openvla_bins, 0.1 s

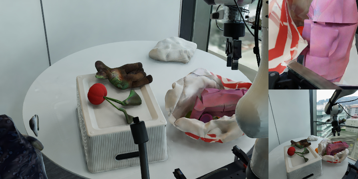R 351 -75 1440, 0 98 18, -5 18 -98, 88. Camera 1017, 0 -82 -57

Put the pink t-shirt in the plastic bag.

127 128 128 128 128 128 255
